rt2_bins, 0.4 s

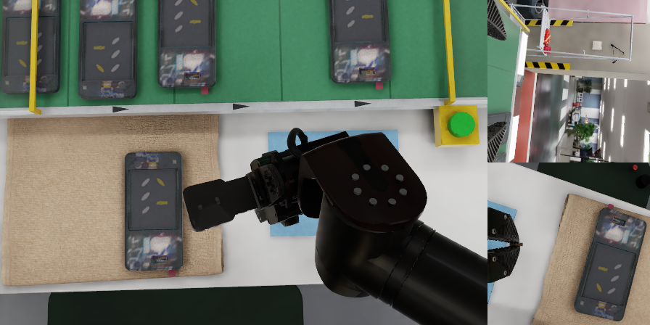R 378 -202 55, -7 23 -97, 96 28 0, 4. L 497 362 165, 100 9 -4, 9 -99 8, 95. Camera 341 -201 840, 12 2 -99, -2 -100 -3

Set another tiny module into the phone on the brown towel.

0 104 167 132 130 129 109 255 128 128 128 128 128 128 0
